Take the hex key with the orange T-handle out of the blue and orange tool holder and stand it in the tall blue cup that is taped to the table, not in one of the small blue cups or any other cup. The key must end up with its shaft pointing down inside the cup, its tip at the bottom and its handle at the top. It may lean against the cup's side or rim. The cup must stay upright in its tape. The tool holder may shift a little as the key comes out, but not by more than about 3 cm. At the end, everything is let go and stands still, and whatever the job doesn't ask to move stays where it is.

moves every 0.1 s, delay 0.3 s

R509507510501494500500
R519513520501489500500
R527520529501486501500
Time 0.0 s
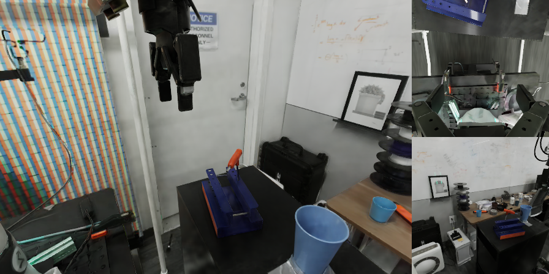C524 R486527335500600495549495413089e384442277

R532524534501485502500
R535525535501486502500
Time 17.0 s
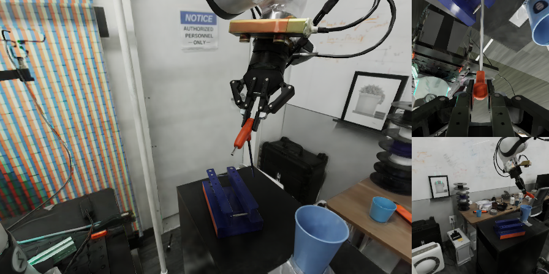C524 R522539346468582452584501446019e450445316

R523482498486502497490
R520484497489502496490
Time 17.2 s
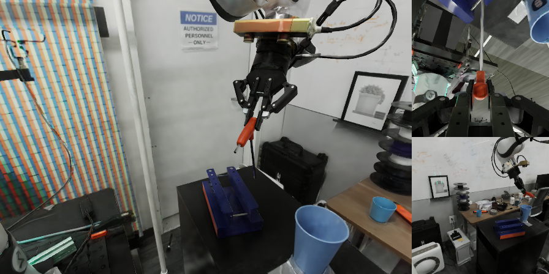C524 R523538346466579449584501446019e453447319

R518484496492502495490
R516484495494502494490
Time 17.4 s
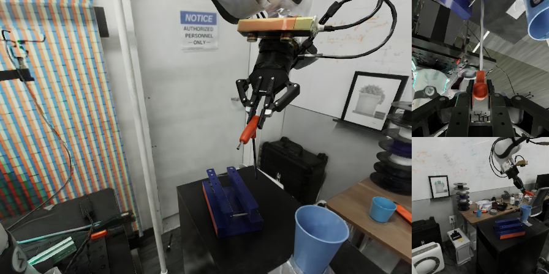C524 R524538346465576446584500446019e455449320

R514482493495502494490
R512482492495502494490
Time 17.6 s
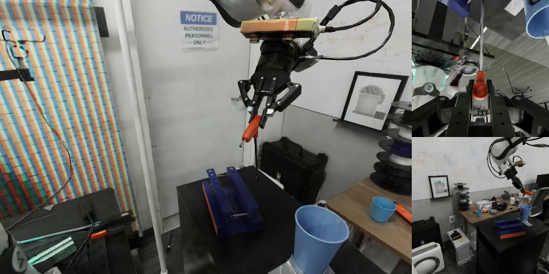C524 R525538347465574443585499447019e457451323

R512482492495502494490
R509485494496502495490
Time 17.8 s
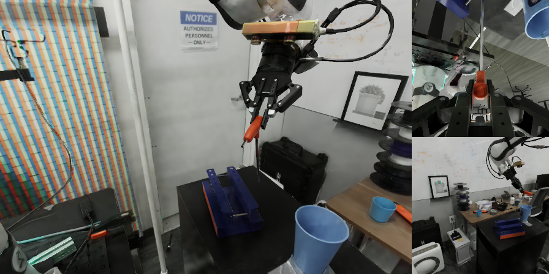C524 R526539347464573442585499447019e458452324

R506491496498502496490
R503496497
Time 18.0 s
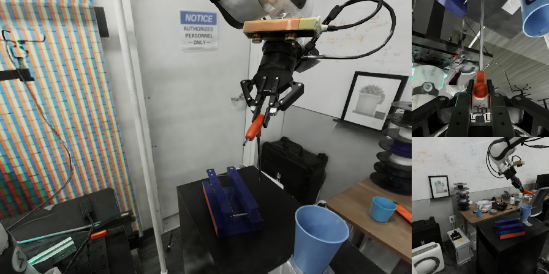C524 R527537346465573441584497446019e458452324

R500500498
R499501498
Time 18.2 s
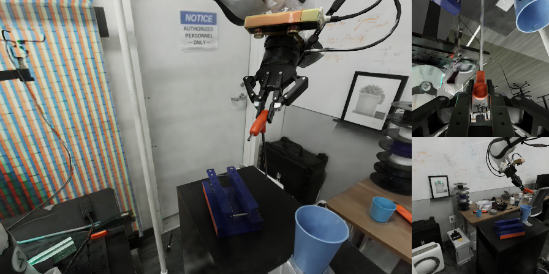C524 R528535346467573440584494446019e458452324

R498501499
R498501499
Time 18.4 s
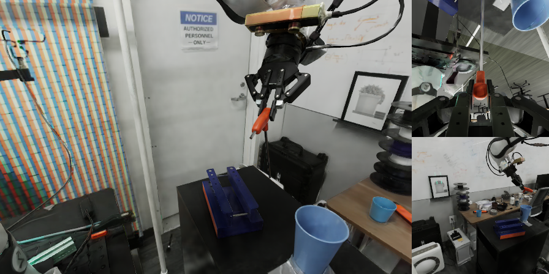C524 R529534345467573440583492445019e458452324

R498501499
R498501499
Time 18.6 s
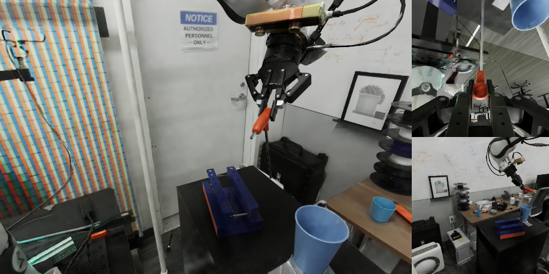C524 R529534345467573440583492445019e458452324

R498501499
R498501499
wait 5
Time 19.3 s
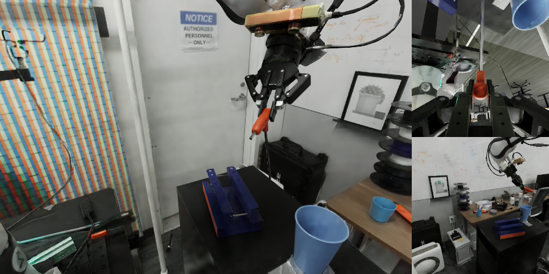C524 R529534345467573440583492445019e458452324

hold
R506494492
R511489484
R519486473
R524484465
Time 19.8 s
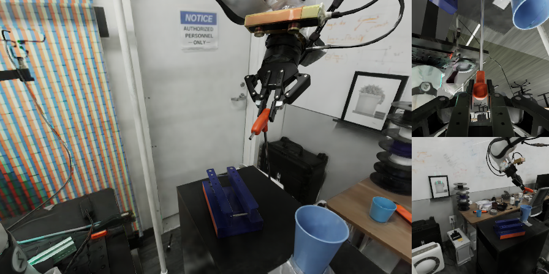C524 R529534345467573440583492445019e458452323

R527483461
R529487460
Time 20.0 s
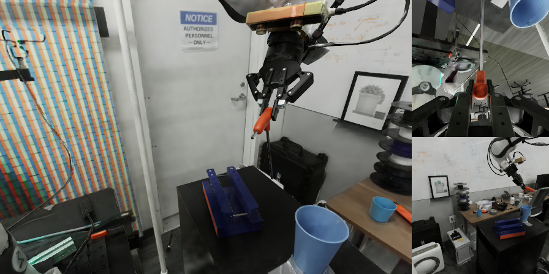C524 R531532342467573440583491444019e458451322

R530491460
R532495462
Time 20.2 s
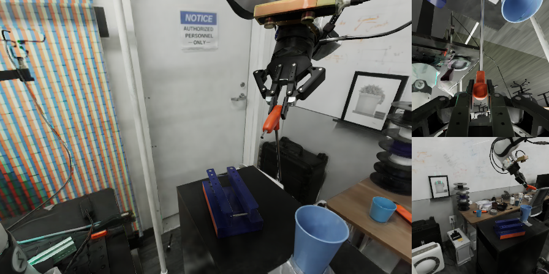C524 R533530337467573440583491444019e458451321

R531509466501498501490
R529522471
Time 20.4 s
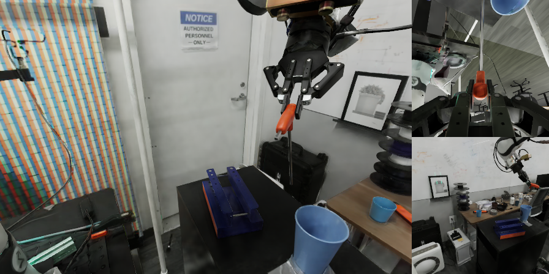C524 R536528331467573440582491444019e458450319

R527530476
R520542485
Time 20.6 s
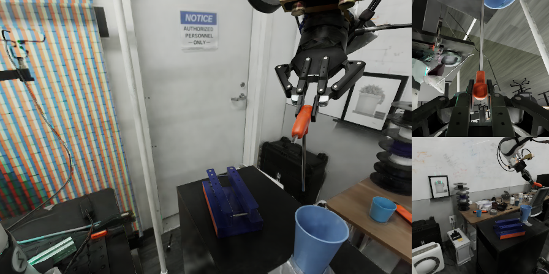C524 R539527324466573440582492444019e459450318

R515549492
R511554498
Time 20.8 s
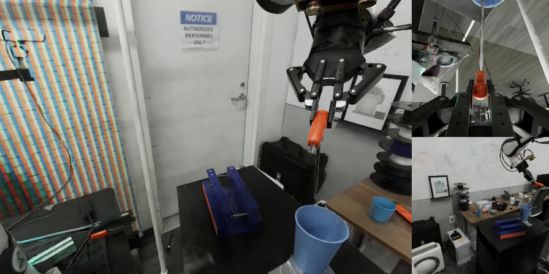C524 R543530319467573441582492444019e460451316

R509555500
R508555501
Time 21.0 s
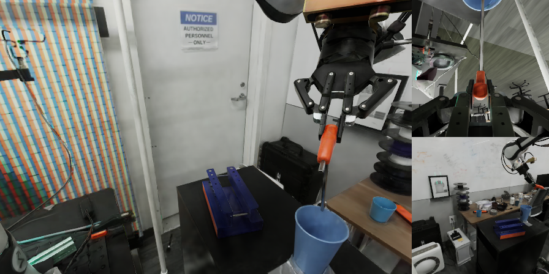C524 R545536317466573441582492444019e462452316

R507555501500500501490
R507555501
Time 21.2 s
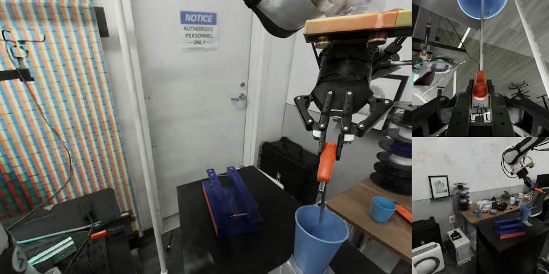C524 R546543317467573440583493445019e464454317

R507555501
R507541502
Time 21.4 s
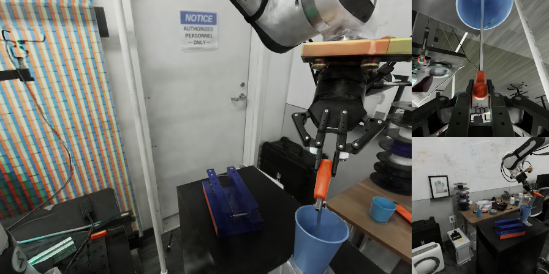C524 R546549317467573440584493446019e465455318

R506535502
R506529503
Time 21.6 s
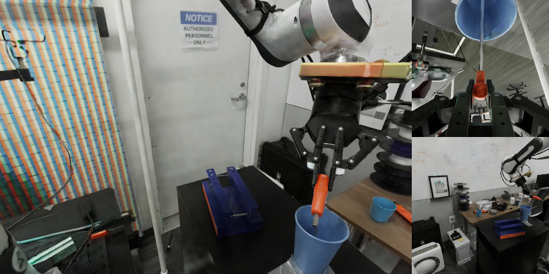C524 R546556316467572439584494446019e467457319

R506524503
R505522503
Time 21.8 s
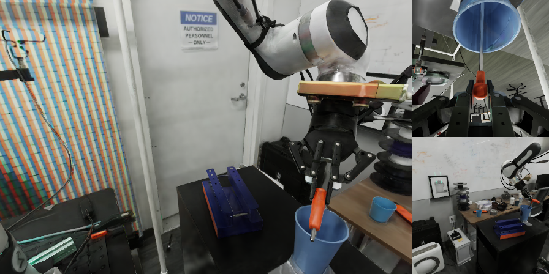C524 R546562316467572439584494447019e469459320

R504518503
R504515503
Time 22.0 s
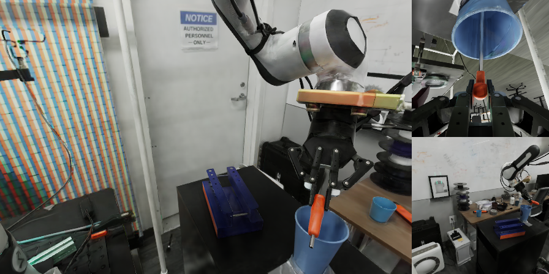C524 R547565316467572439584494447019e470461320

R504512503
R504510503
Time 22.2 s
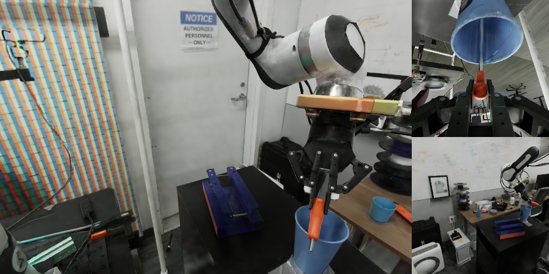C524 R547567316467572439585494447019e471461321

R504510503501502499540
R504510503501502499540
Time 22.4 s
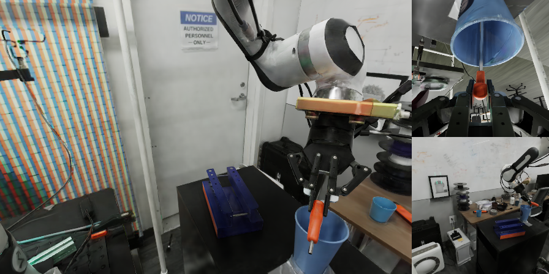C524 R547568316467572439585494447019e471462321

R503509503501502499540
R502507503501502500540
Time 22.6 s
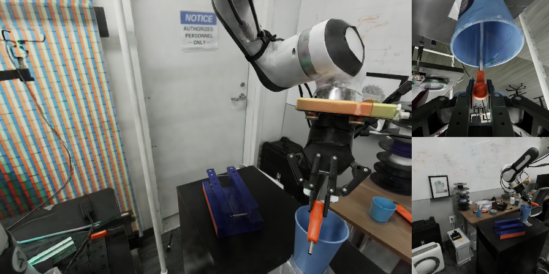C524 R547568316467572439584493447019e471462321

R502497504501501500540
R502486504501501500540
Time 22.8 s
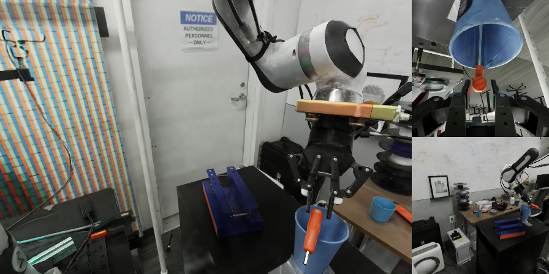C524 R547569316467572439584493446037e472462321

R502466504501500500534
R500450503501500501525
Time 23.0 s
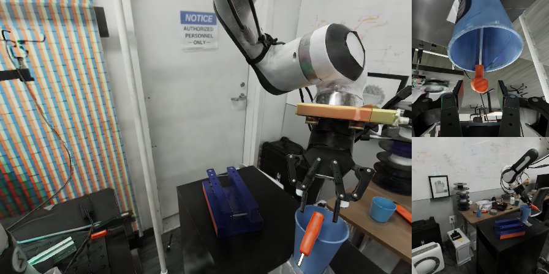C524 R547570316467572439584493446056e472463321

R497436502500500502516
R495428501501500502507
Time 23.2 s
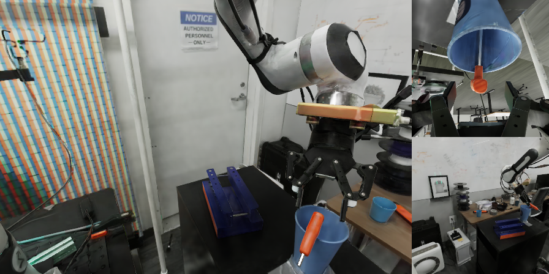C524 R548569316467573440584493446069e472462321

R494444501
R493463500
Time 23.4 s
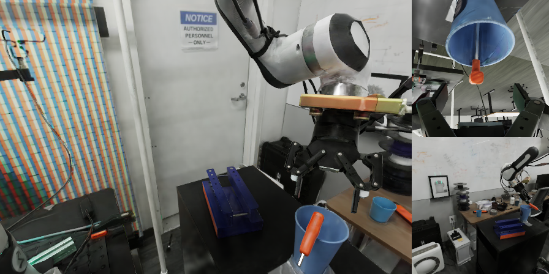C524 R549562317467573440583492445090e471461320

R492481500500498503500
R492492500499498504500
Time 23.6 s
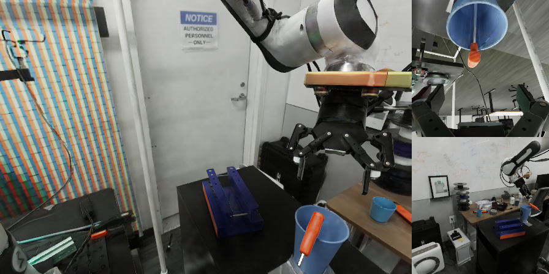C524 R550553317467574441582491444090e469458319

R492495500499498504500
R492495500499499504500
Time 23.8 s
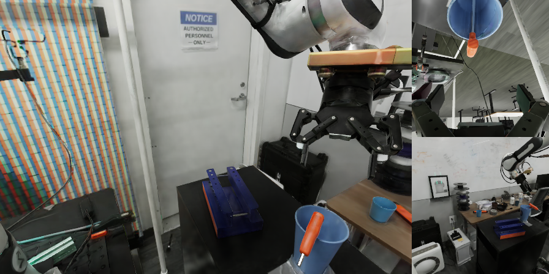C524 R550550317468574441582491444090e468457318

R494495500
R496496499
